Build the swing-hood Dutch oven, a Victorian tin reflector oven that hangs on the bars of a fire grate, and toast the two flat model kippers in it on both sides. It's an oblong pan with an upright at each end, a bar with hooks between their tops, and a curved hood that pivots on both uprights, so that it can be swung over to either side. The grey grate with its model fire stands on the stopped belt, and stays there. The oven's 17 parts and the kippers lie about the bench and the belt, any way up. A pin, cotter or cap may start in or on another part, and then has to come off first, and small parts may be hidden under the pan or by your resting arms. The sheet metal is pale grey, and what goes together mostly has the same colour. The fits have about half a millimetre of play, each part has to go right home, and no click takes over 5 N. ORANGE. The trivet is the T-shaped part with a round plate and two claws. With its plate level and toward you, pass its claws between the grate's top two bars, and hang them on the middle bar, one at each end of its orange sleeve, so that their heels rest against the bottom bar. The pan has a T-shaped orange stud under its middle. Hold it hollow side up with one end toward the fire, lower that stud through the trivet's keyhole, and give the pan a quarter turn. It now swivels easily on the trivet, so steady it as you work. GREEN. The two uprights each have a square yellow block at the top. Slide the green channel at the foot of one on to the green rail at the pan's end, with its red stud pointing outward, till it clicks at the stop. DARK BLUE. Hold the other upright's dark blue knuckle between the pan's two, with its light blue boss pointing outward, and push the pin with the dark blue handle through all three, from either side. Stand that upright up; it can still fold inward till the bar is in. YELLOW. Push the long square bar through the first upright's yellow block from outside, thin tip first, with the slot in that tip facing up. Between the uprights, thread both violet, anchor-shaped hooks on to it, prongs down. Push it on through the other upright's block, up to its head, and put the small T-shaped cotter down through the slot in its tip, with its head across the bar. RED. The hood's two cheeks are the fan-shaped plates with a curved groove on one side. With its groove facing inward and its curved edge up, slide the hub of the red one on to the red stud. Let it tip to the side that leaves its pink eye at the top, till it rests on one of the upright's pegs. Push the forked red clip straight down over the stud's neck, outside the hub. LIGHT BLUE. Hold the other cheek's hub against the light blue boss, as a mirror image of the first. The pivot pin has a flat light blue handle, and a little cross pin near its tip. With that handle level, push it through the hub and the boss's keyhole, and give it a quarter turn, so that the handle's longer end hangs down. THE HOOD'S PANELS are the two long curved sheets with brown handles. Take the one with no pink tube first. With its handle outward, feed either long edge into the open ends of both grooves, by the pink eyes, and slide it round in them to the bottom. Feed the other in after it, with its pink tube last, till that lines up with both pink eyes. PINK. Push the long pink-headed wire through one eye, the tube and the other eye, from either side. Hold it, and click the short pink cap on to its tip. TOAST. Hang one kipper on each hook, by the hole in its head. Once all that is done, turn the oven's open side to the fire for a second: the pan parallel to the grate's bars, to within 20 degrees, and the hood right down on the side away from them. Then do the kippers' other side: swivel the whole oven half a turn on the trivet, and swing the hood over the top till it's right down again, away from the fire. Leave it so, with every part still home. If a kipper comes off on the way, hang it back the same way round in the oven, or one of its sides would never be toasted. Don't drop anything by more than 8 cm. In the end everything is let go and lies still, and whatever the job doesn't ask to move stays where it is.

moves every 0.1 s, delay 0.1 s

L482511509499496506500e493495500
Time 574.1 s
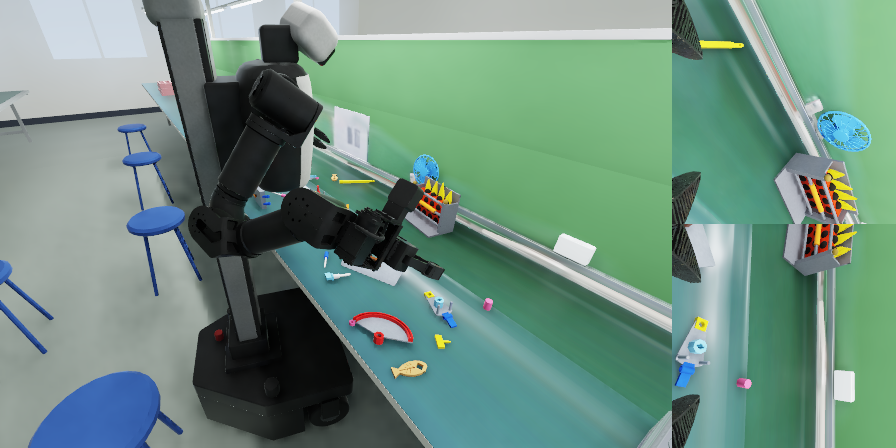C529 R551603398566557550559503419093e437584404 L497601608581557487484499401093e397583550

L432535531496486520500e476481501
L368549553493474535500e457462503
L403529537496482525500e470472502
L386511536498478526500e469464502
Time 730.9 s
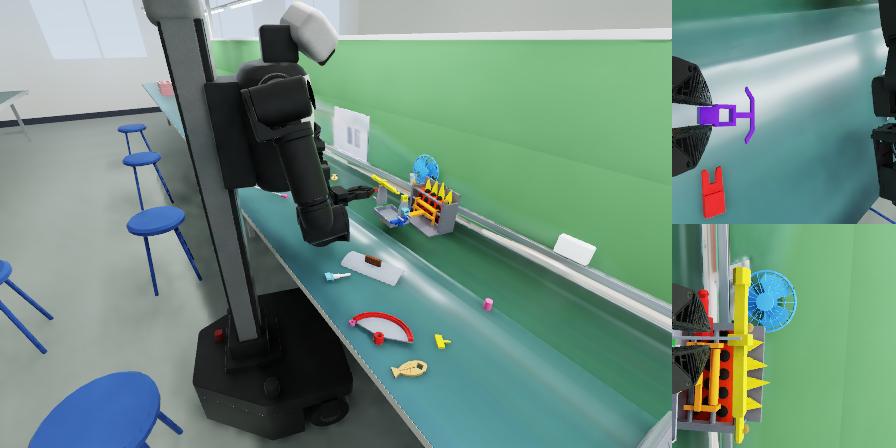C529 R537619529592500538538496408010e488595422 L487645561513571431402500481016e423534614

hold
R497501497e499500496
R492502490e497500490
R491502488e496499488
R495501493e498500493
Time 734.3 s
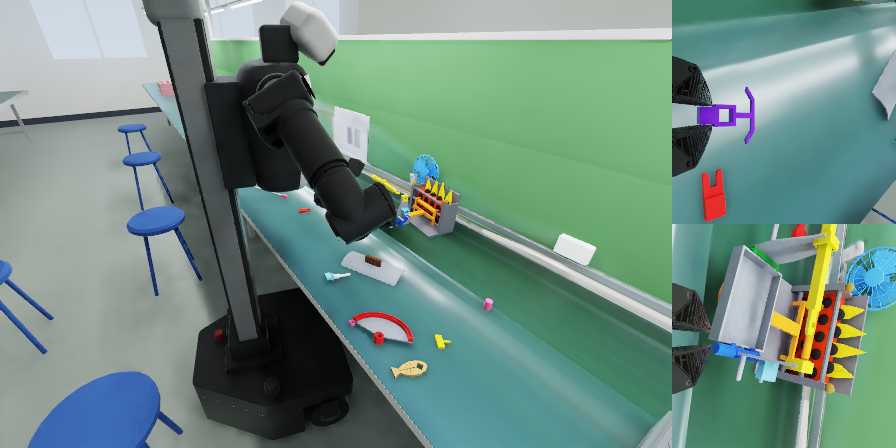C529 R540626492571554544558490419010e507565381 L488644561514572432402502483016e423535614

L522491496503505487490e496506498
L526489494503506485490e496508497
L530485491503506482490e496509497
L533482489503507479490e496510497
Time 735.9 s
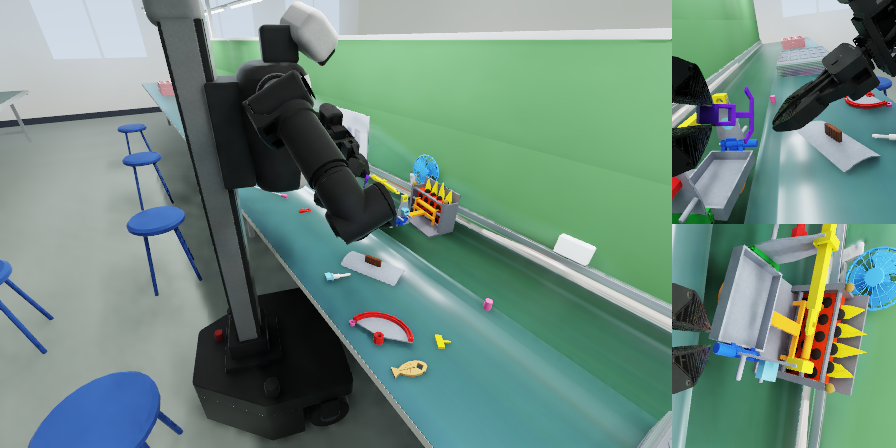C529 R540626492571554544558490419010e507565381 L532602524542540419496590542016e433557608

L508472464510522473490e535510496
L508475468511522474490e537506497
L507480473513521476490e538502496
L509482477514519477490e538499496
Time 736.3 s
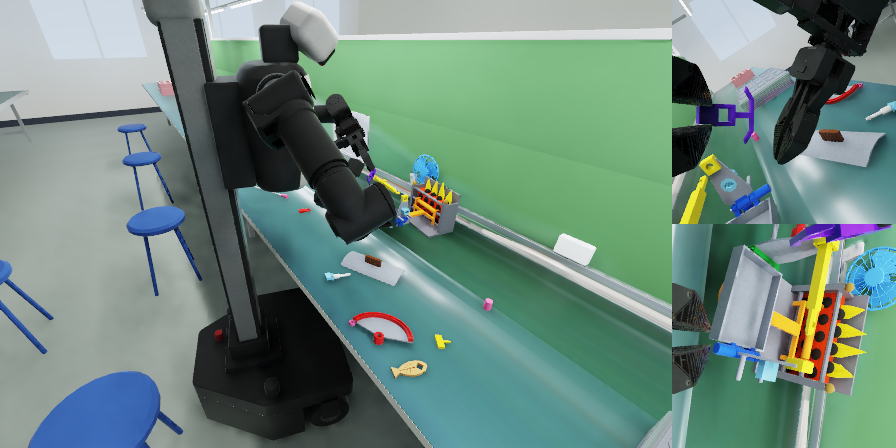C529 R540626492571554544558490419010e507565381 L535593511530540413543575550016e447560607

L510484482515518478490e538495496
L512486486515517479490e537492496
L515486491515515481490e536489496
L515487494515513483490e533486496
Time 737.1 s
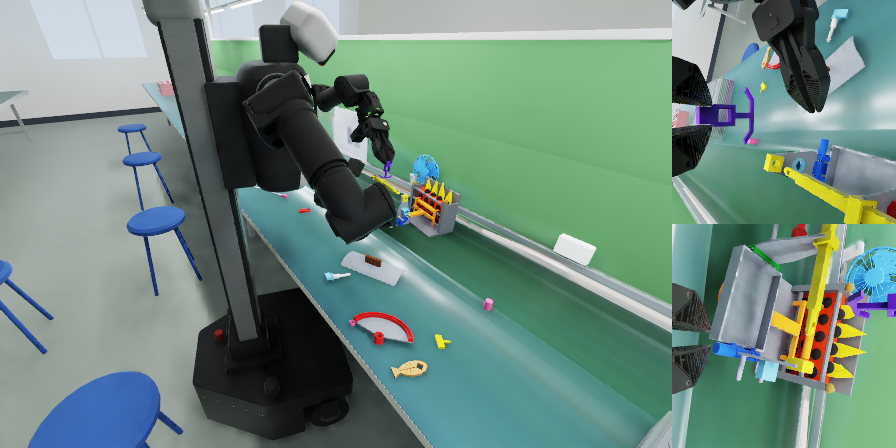C529 R540626492571554544558490419010e507565381 L546584506523563426588518543016e473553604

L514488500510505490490e517487496
L511489500507504493490e514489497
L508491500505503495490e509492498
L505495500503502496490e505496499
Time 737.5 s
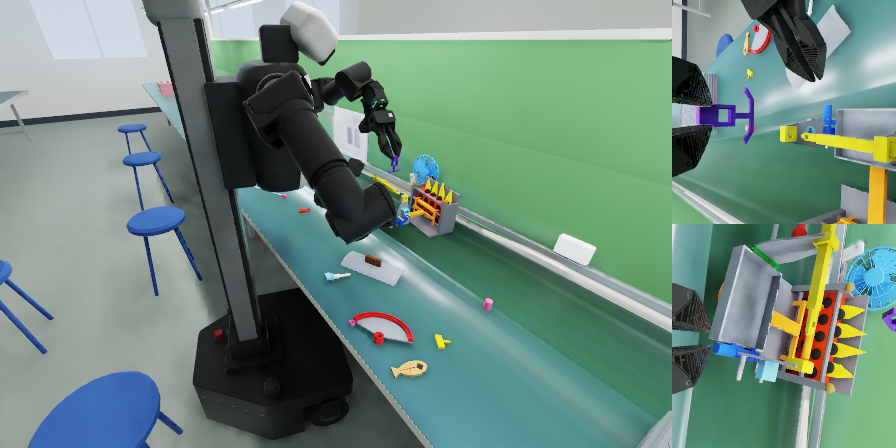C529 R540626492571554544558490419010e507565381 L551580507527569433592502539016e479548603

L501498499e502499499
L499499498
hold
hold
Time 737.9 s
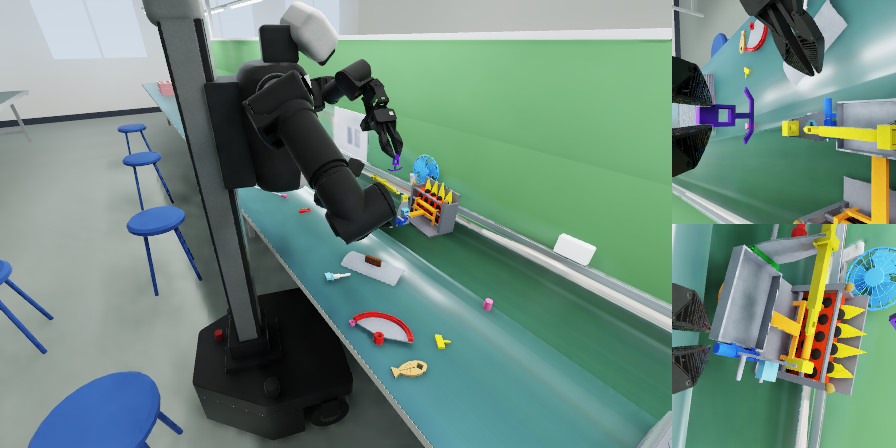C529 R540626492571554544558490419010e507565381 L552579507528570434593499538016e480547602

hold
L506509497e502504497
L516534494500499500490e502513493
L518558490e501520490
L508555491e500517492
L499529495e500508496
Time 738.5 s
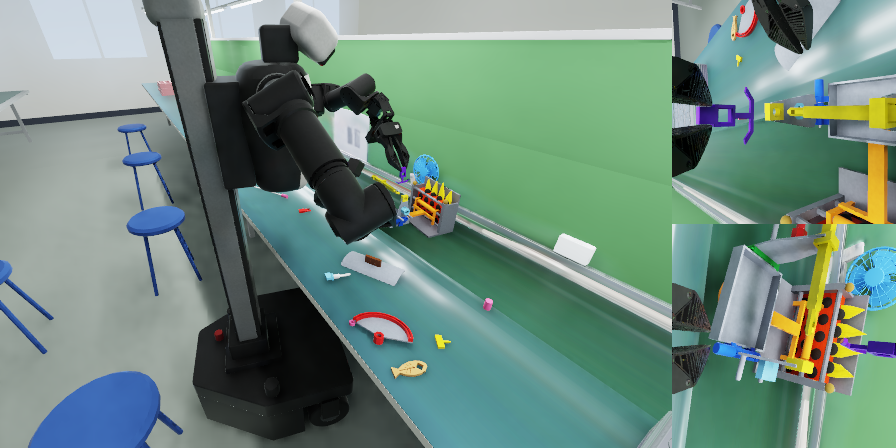C529 R540626492571554544558490419010e507565381 L559593505530569434592497539016e480551600

L499508499
hold
hold
hold
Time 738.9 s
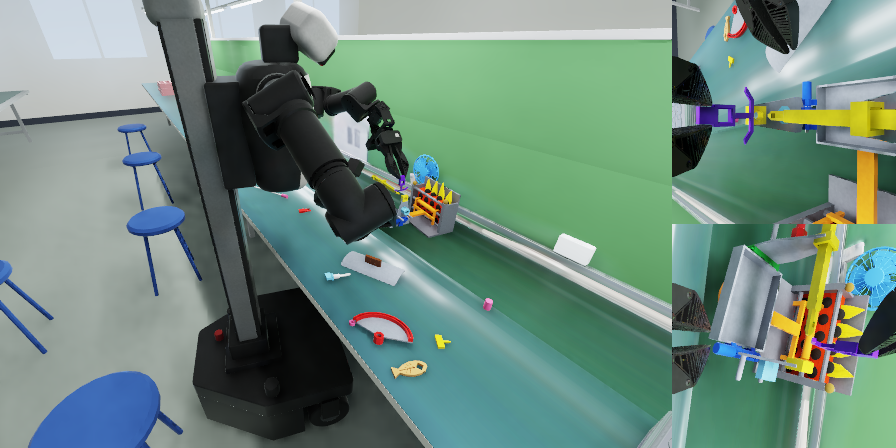C529 R540626492571554544558490419010e507565381 L558598504528570434592499538016e480554599

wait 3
L501512499e498504499
L502535499498500501490e493513497
L498544500498500503490e491516497
L495529501499499503490e494509498
L498507500
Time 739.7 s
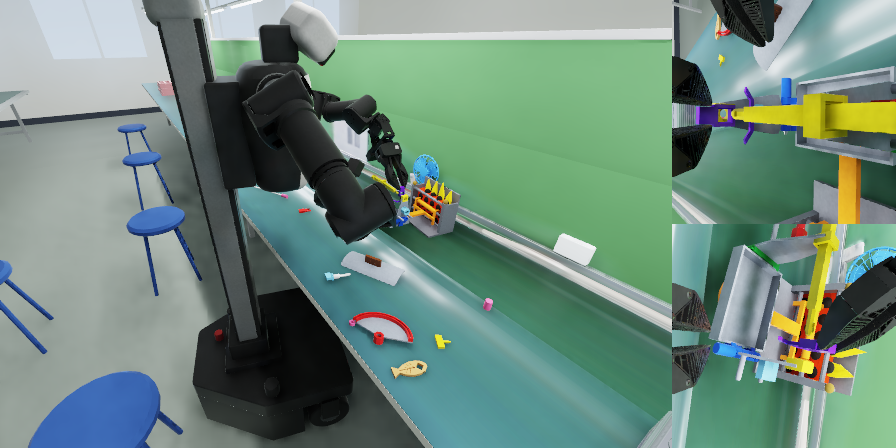C529 R540626492571554544558490419010e507565381 L559609504528569433592500538016e478557599

hold
hold
hold
L500499501501500500490
hold
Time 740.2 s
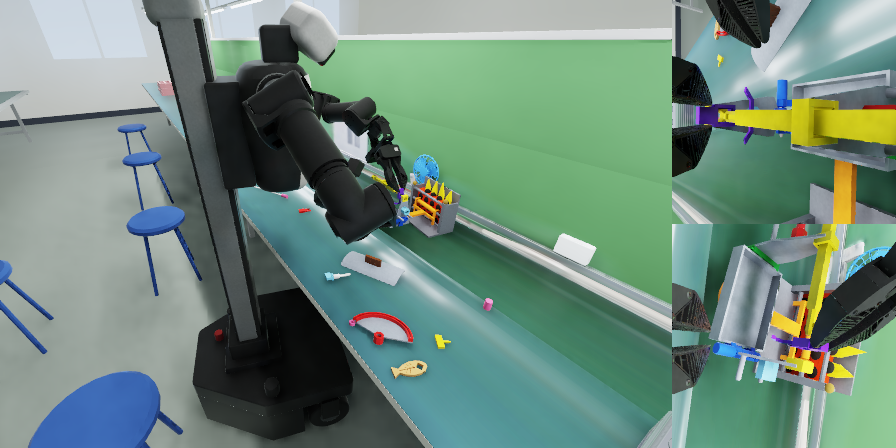C529 R540626492571554544558490419010e507565381 L559610504528569433592501539016e477558599

L499499504
L496500507
L495501510
L496501509
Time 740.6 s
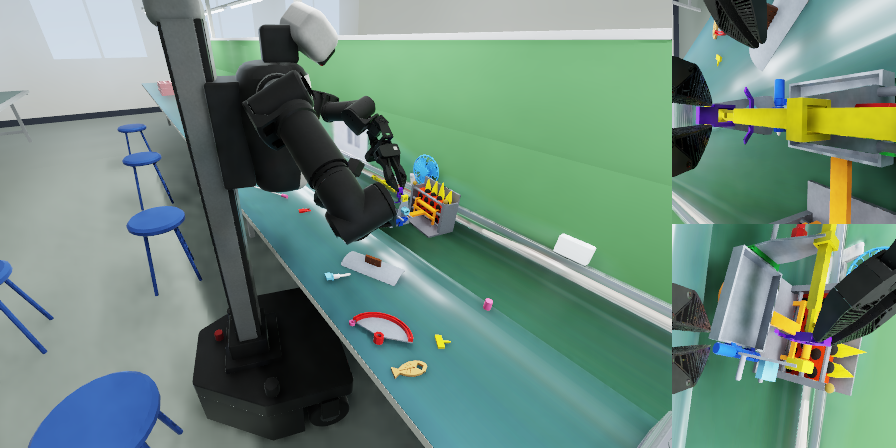C529 R540626492571554544558490419010e507565381 L558610506528569433592500539016e476557600

L498500506
L498500506
L497500507
L498500507
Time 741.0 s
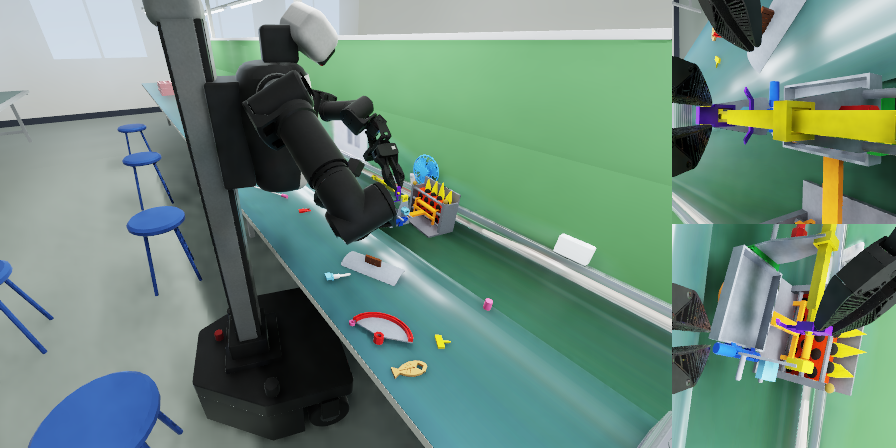C529 R540626492571554544558490419010e507565381 L557610508528569433592501539016e474556601

L498500506
L498499506
L498500506
L499500505
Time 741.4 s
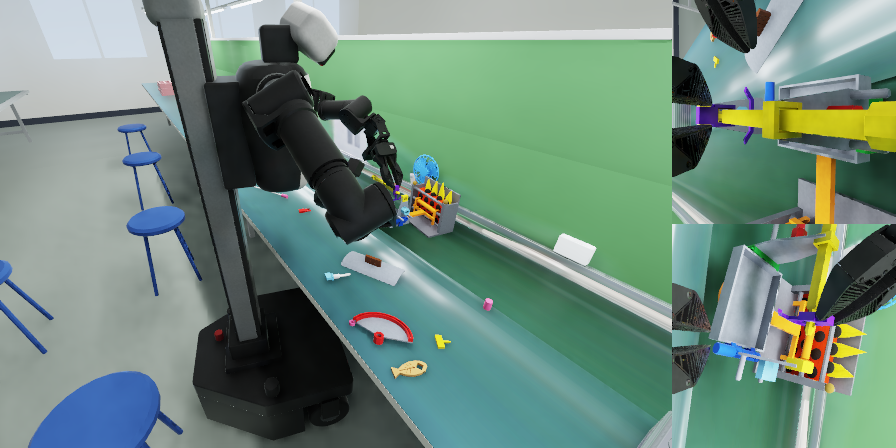C529 R540626492571554544558490419010e507565381 L556610511528569433592501539016e472555603

L498500504
L498500504
L498500504
L499500504
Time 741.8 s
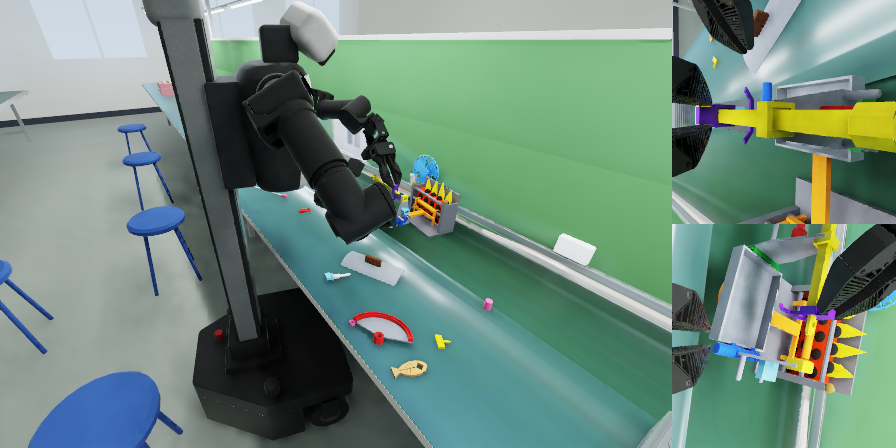C529 R540626492571554544558490419010e507565381 L555610512528569433592501539016e471555604

L499500504
L499500504
L499500504
L499500504
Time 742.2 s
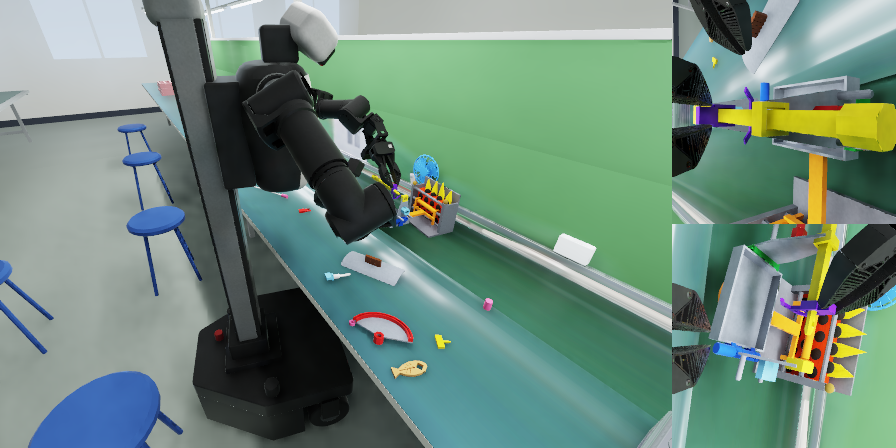C529 R540626492571554544558490419010e507565381 L555610514528569433592501539016e470554604

L499500504
L499500504
L498499504
L499499503
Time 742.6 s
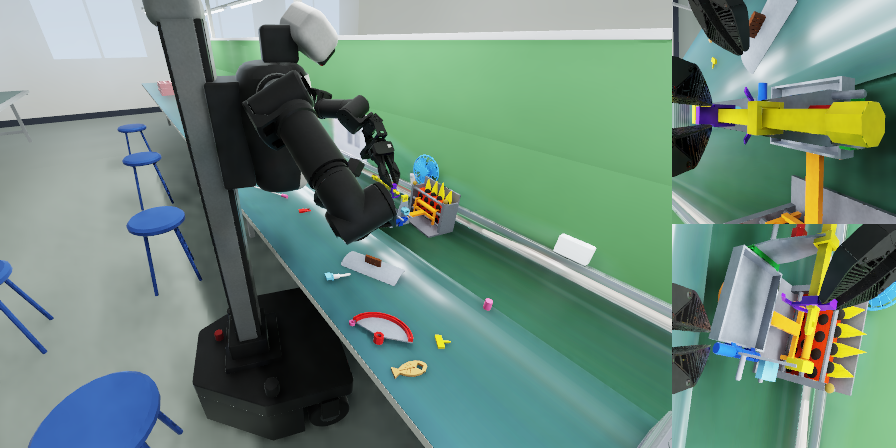C529 R540626492571554544558490419010e507565381 L554610515528569433592501539016e469554605

hold
hold
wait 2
L498500505
L496501510
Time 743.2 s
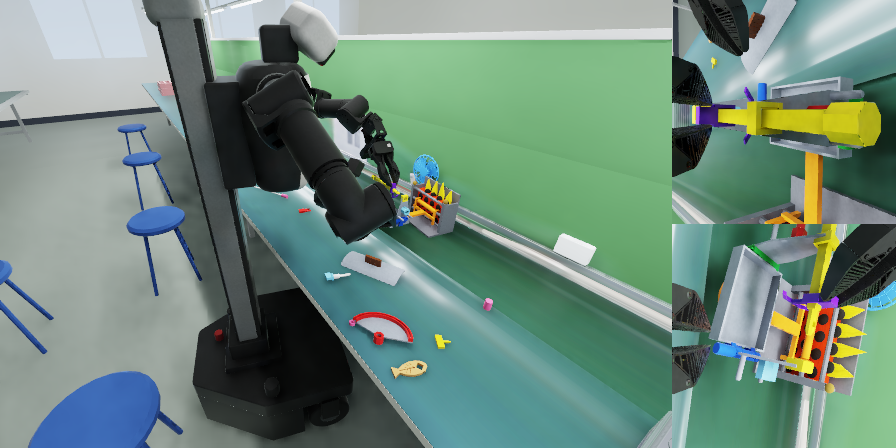C529 R540626492571554544558490419010e507565381 L554610516528569433592501539016e468553606

L496501510
L496501509
L497500508
L497500508
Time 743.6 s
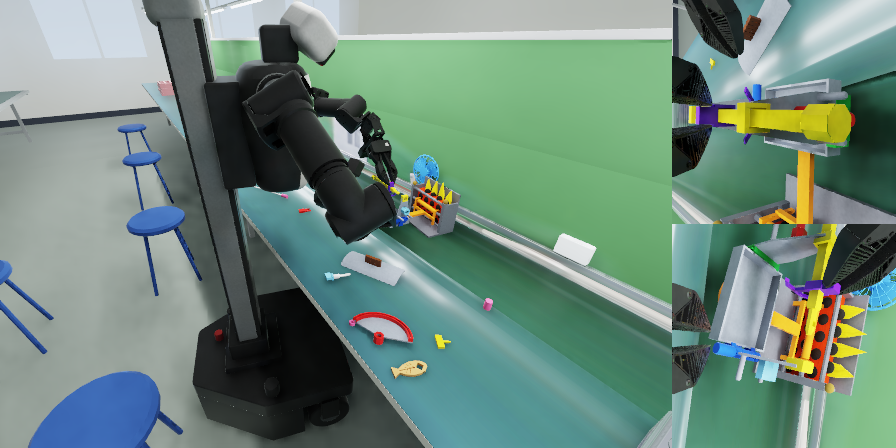C529 R540626492571554544558490419010e507565381 L552610519528569433592501539016e466552607

L497500507
L497500506
L498501506
L498500505
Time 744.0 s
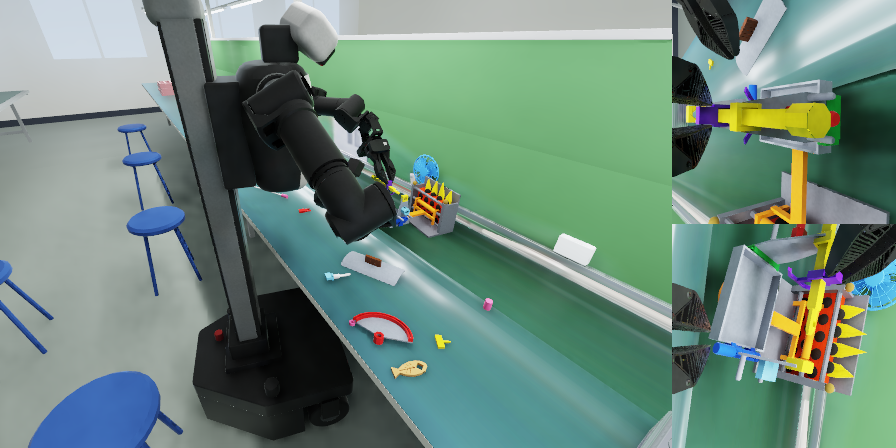C529 R540626492571554544558490419010e507565381 L551610522528569433592501539016e463551608

L498500505
L498500504
L498501504
L499500503
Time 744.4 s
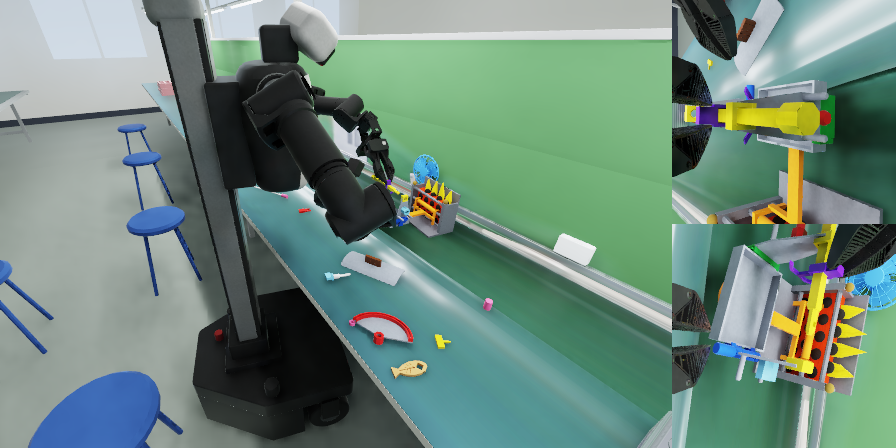C529 R540626492571554544558490419010e507565381 L551610524528569433592501539016e462550609

L499500503
L499500503
L498500504
L498500504
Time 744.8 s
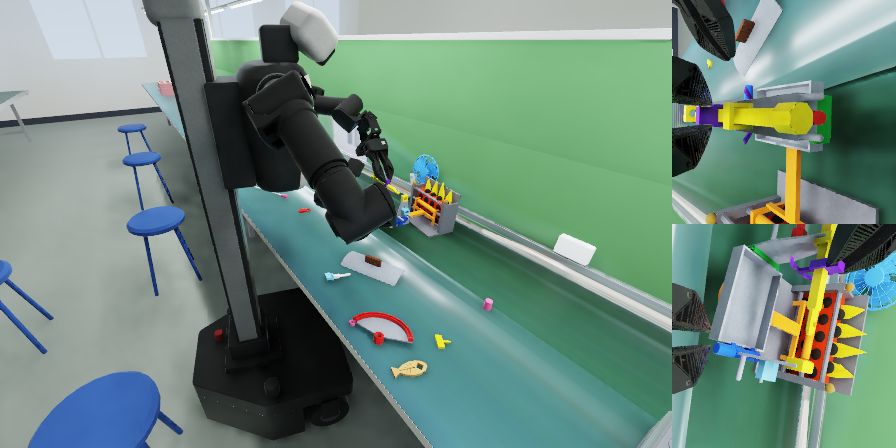C529 R540626492571554544558490419010e507565381 L550610525528569433592501539016e461550610

L498500504
L499500503
L499501503
L499501504
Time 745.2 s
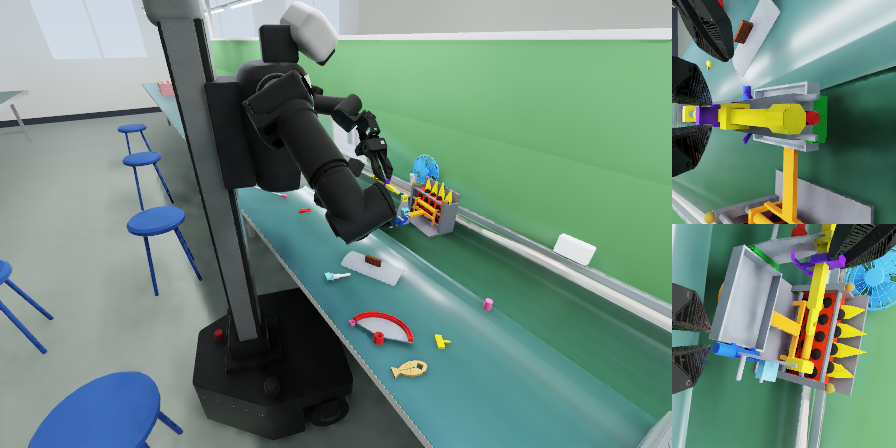C529 R540626492571554544558490419010e507565381 L549610526528569433592501539016e460549610

L499501503
L499500502
hold
hold
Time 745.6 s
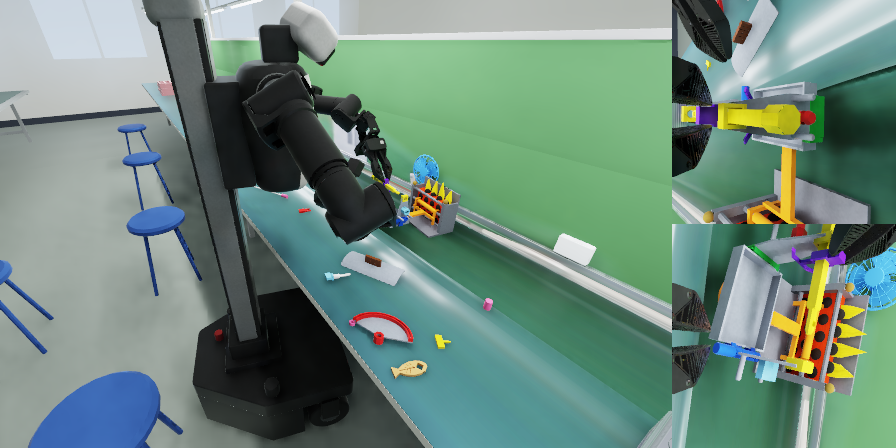C529 R540626492571554544558490419010e507565381 L549610527528569433592500539016e459549611

hold
L500500500500500501514
L500500500500500501508
L501500500500500500506
hold
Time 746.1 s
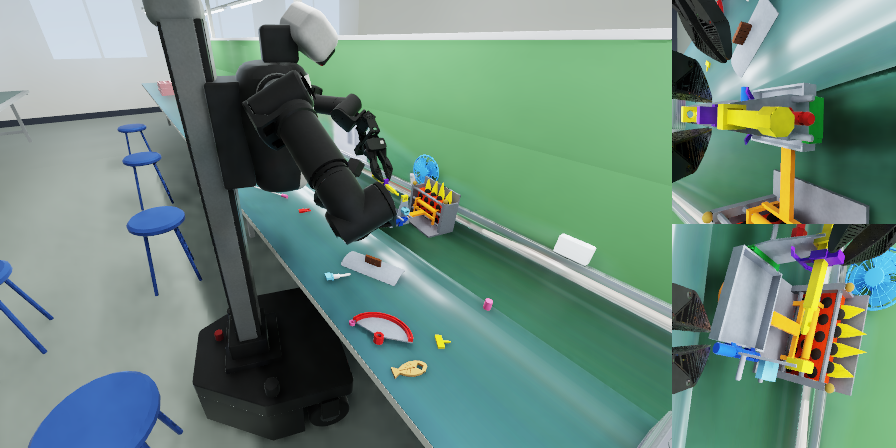C529 R540626492571554544558490419010e507565381 L549610527527569433592501539022e459549611

hold
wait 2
L498496504
L497492508
L497489510
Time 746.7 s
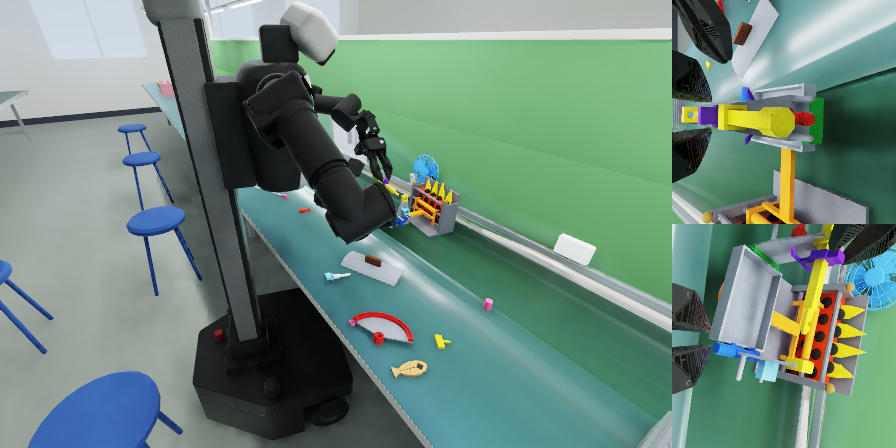C529 R540626492571554544558490419010e507565381 L548609528527569433592501539023e459548611

L497489510
L496489510
L496489510
L498493506
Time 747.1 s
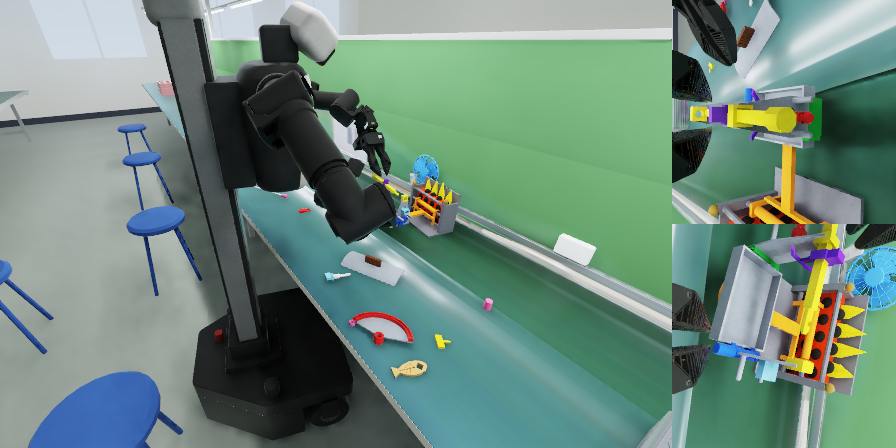C529 R540626492571554544558490419010e507565381 L547605532527569433592501539023e456545613

L499497502
hold
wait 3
L502499506499498500500e495499501
L506499524498490500500e484495504
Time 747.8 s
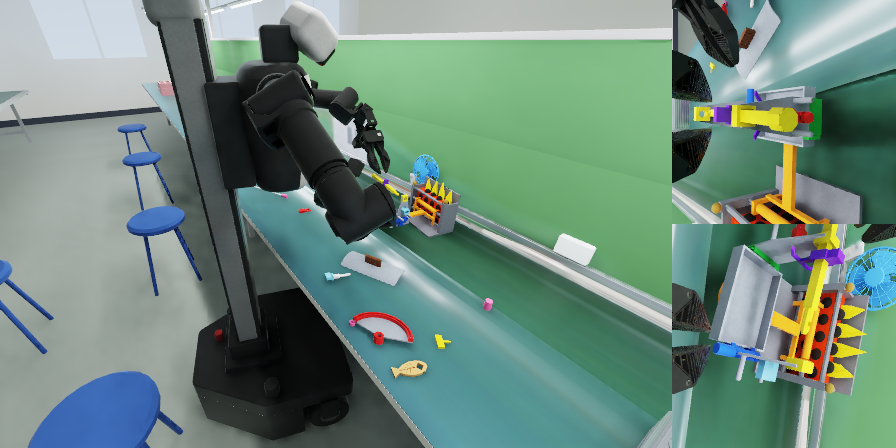C529 R540626492571554544558490419010e507565381 L547604533527569433592501539023e454543613

L511499549497480500500e469489507
L512497572498474499500e460480508
L511494586500471499500e459472507
L508491590503471499500e465465505
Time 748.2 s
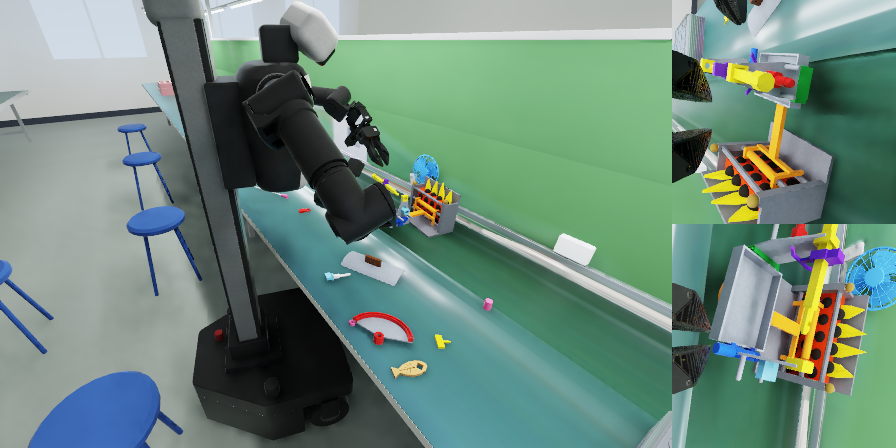C529 R540626492571554544558490419010e507565381 L551602554547566441577502564023e444538616

L506487582505475498500e474463503
L504487564505482499500e484468501
L502492539504489500500e492481500
L501497516502496500500e497492500
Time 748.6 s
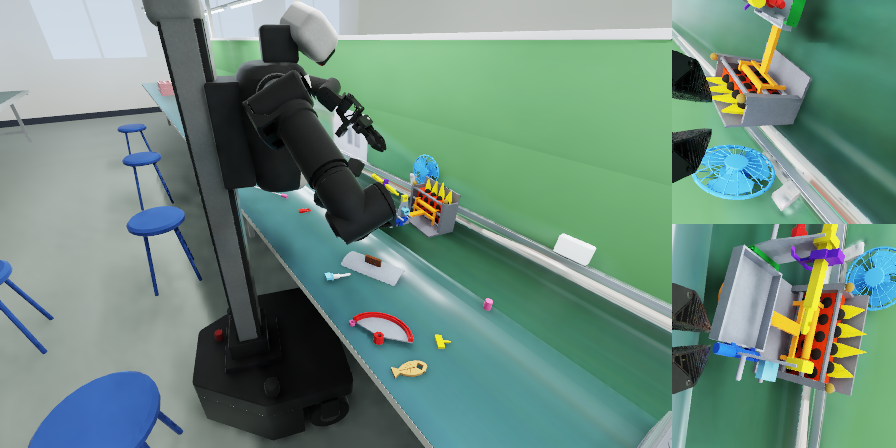C529 R540626492571554544558490419010e507565381 L555597583564567462553497585023e434525617

L499500503
hold
hold
hold
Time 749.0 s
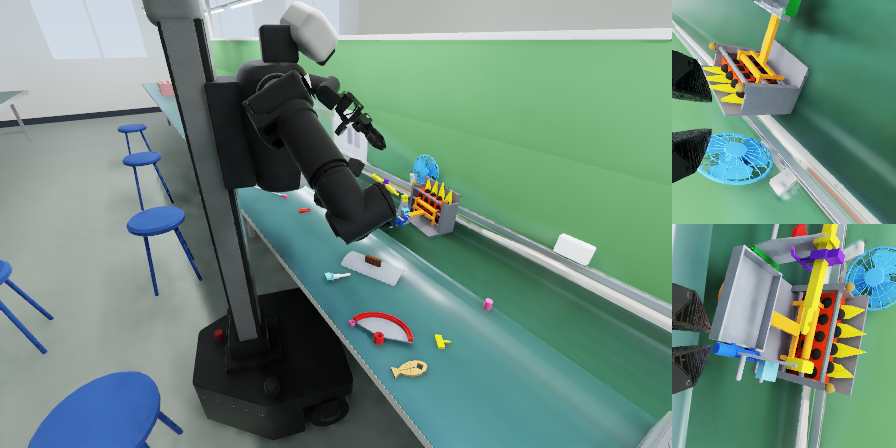C529 R540626492571554544558490419010e507565381 L555596585565567464552496586023e433524617

L498503502e499499500
L493509507500498503500e498497500
L485519515501495507500e497494500
L477527523502493509500e496490499
L468533529503492511500e495486499
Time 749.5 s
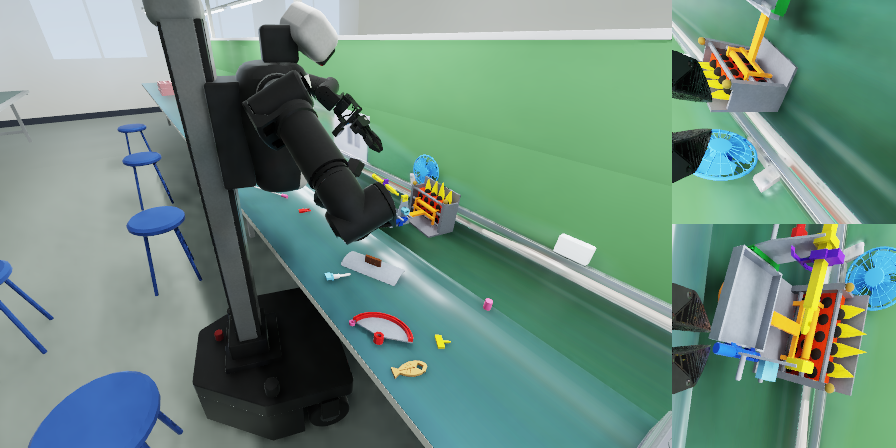C529 R540626492571554544558490419010e507565381 L551601589562571467548498588023e432522617

L459540534504491515500e497483499
L450544538504490518500e500480499
L443542541506490519500e503476498
L436541543508490520500e506474497
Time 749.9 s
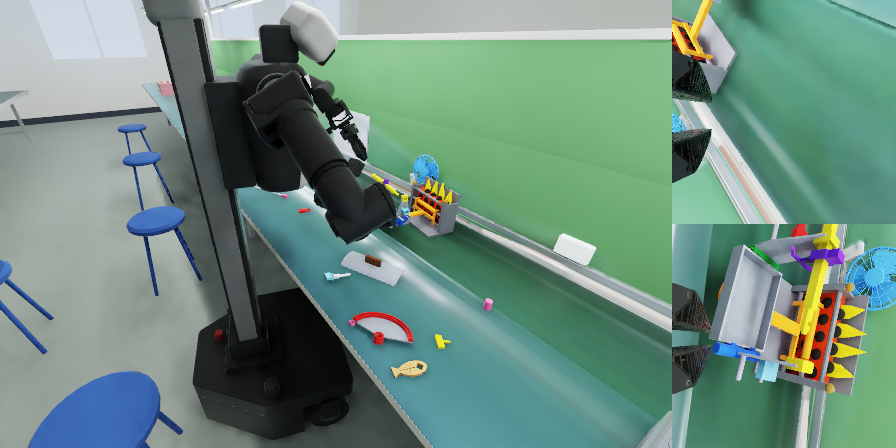C529 R540626492571554544558490419010e507565381 L534616603549584479536502593023e432515616

L430538543509490522500e512473497
L425535543510491524500e519473497
L423528541511493524500e525474496
L422522538511494525500e531477495
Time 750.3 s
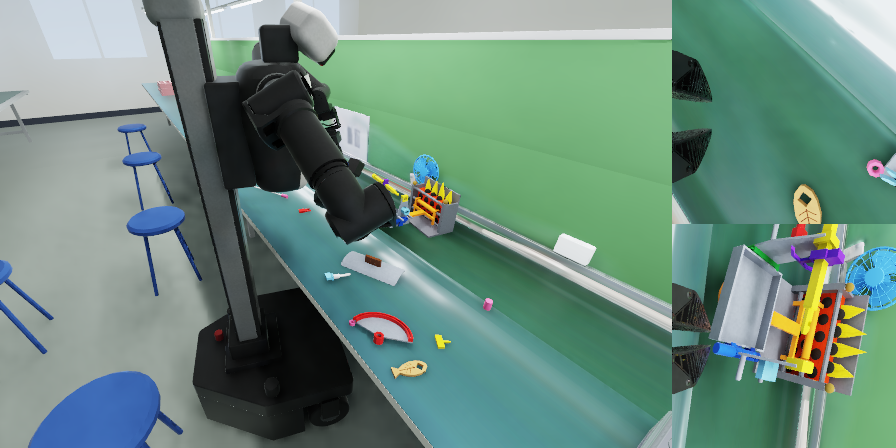C529 R540626492571554544558490419010e507565381 L505631620522597496522499597023e438504615

L423516536512496526500e538482494
L428510532512498525500e544487493
L433506527512500525500e549494491
L437504523511502526500e552502490
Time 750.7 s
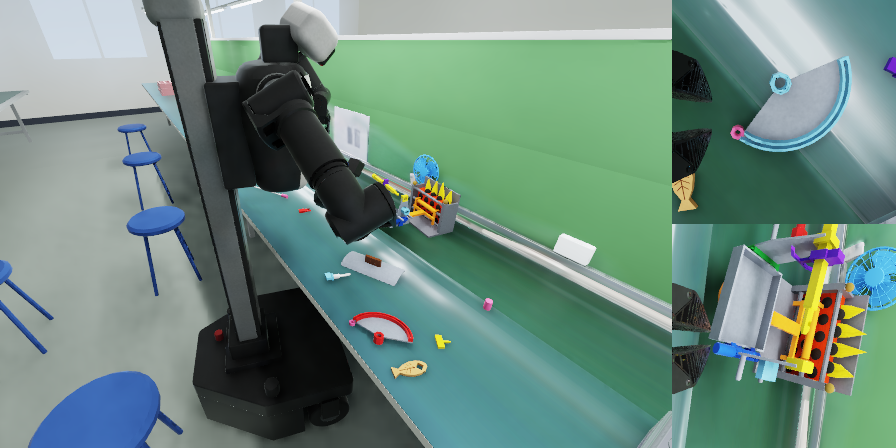C529 R540626492571554544558490419010e507565381 L475637634487598513518489598023e453498612

L445502517510504525500e553511489
L451502512509505524500e553518487
L456503505508507523500e551525485
L461504501507508522500e547531483
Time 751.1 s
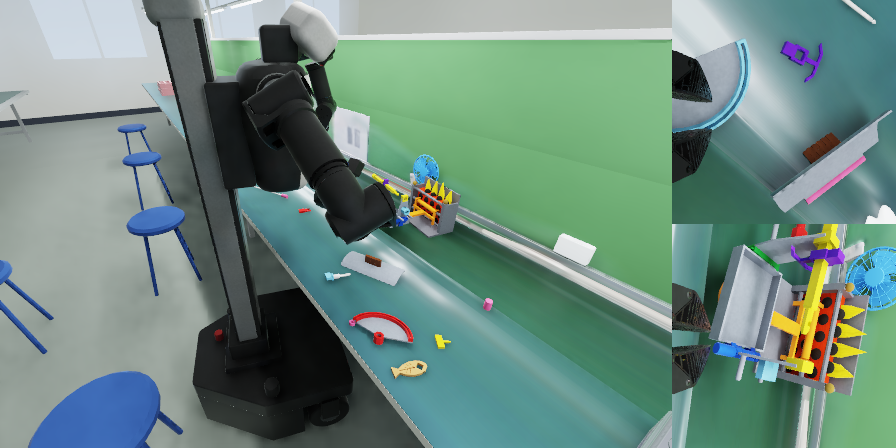C529 R540626492571554544558490419010e507565381 L454638640456585528528483595023e473502607

L465505495505508521500e543536482
L468507492504509519500e537539480
L470509488502509518500e531540480
L472509485501508516500e525541480
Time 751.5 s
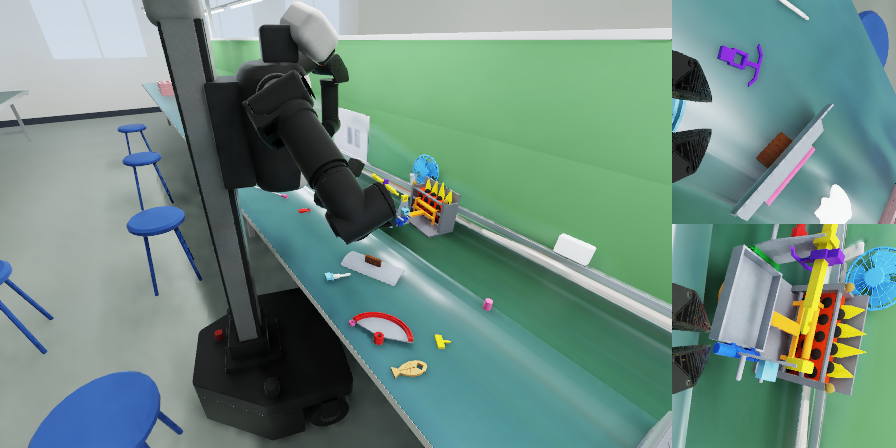C529 R540626492571554544558490419010e507565381 L440640638438568540543486589023e490516600

L475510484500508514500e520538480
L477509484500507513500e515536482
L480507485500506511500e511531484
L484506486499505508500e507525487
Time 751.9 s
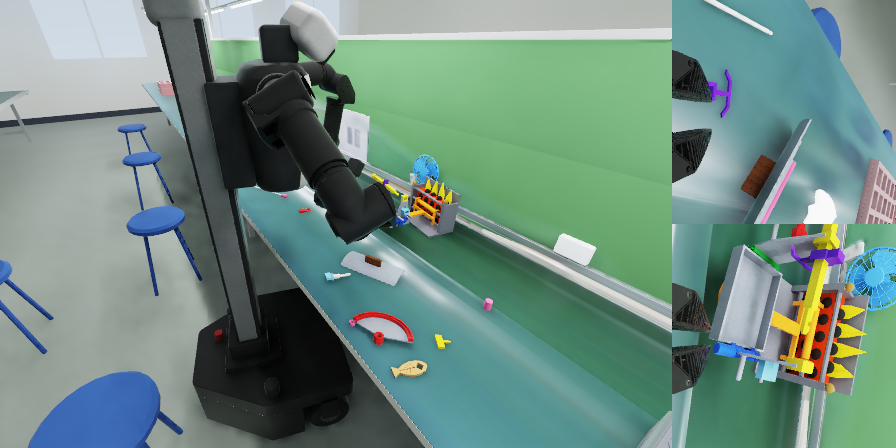C529 R540626492571554544558490419010e507565381 L430643632431555547553495584023e498531592

L487504490499503506500e505518490
L492503494499502504500e502511494
L497501499e501505498
hold
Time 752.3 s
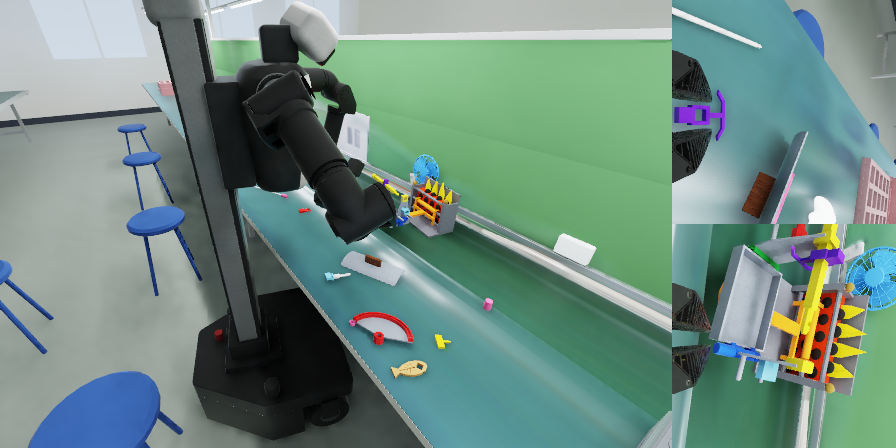C529 R540626492571554544558490419010e507565381 L426645628429550549557500582023e499537589

hold
hold
hold
L498505502501500500514
L496511503500500500514
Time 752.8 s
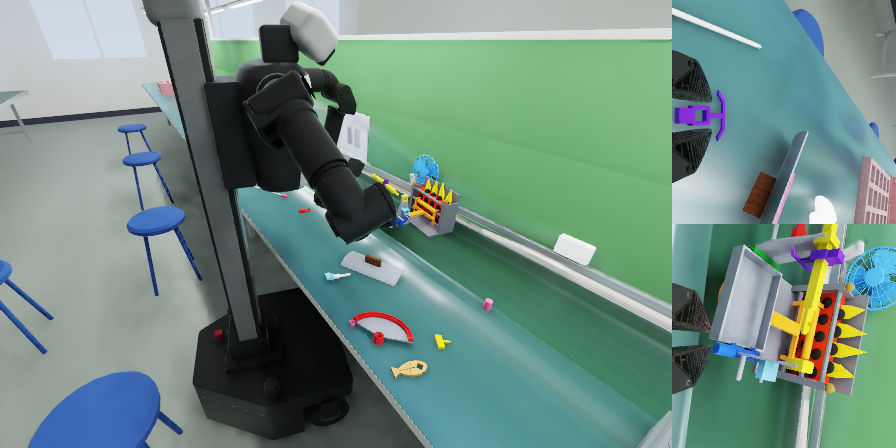C529 R540626492571554544558490419010e507565381 L425645629429550550557500582024e499538588

L495512502500500500511
L496512502
L495513502
L495513502
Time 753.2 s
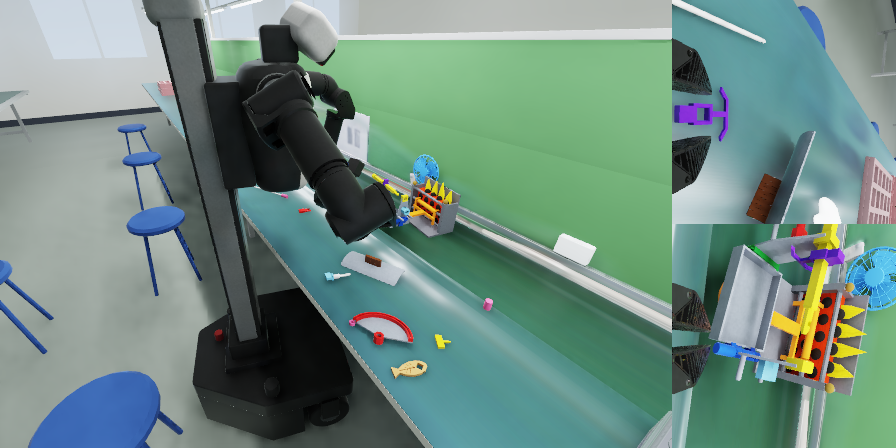C529 R540626492571554544558490419010e507565381 L424650630429550550557499582036e498543588

L493510503
L492508505
L493505504
L494503503
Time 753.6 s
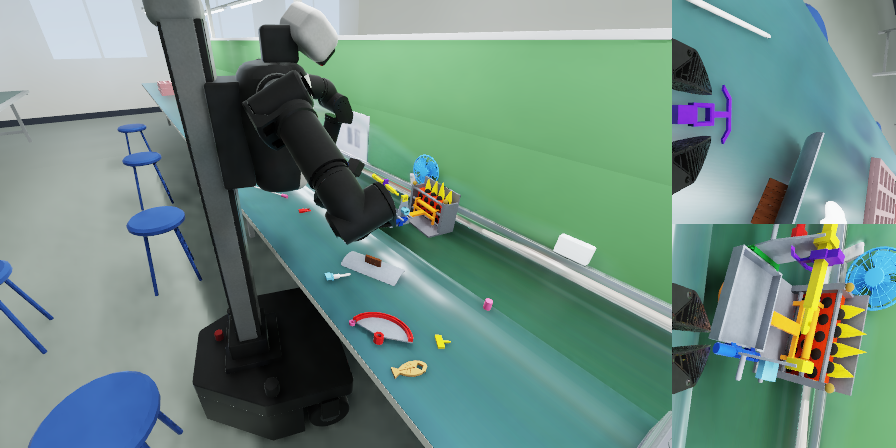C529 R540626492571554544558490419010e507565381 L422653631429550550558500582036e497546588

L495502502
L496501501499500500474
L498500501499500500474
L499500500500500500480
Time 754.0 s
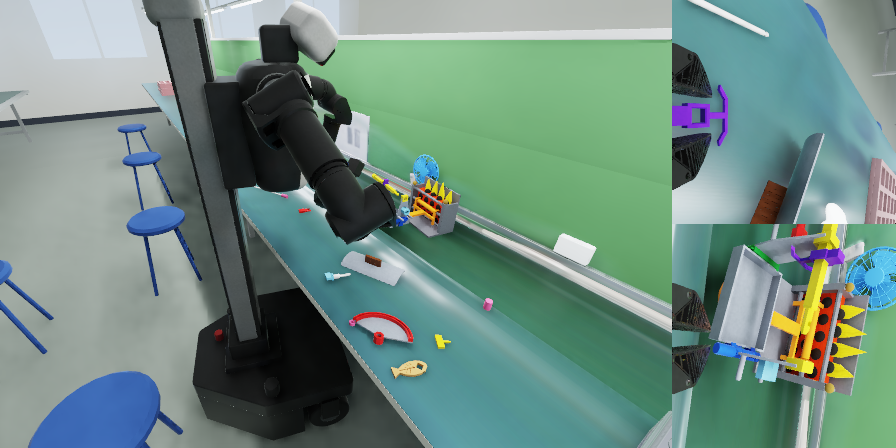C529 R540626492571554544558490419010e507565381 L420654632429550550558500582026e496547589

L500500499500499500490
L500500500500499500490
L500500500500500500490
L500494500
